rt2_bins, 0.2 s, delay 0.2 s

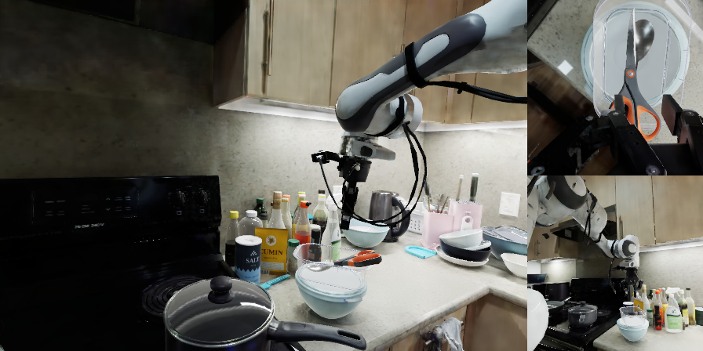R 654 26 253, 6 7 -100, 69 -73 -1, 40. Camera 185 519 432, 88 -47 -10, -47 -88 4

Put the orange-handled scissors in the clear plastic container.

0 128 128 128 128 128 127 139
